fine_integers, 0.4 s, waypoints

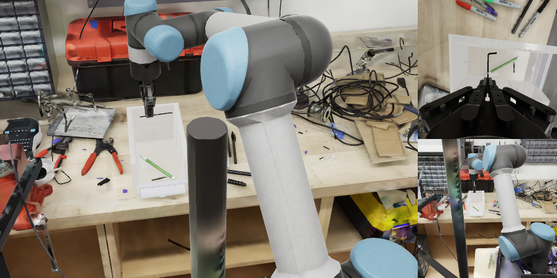R 637 354 163, 1 0 -100, -100 -9 0, 2. Camera -527 391 899, 80 -14 -58, -17 -99 0
63736,35429,16319,-23158,21216,-99,228

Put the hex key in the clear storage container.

63688,35467,6815,-23097,21371,13,0
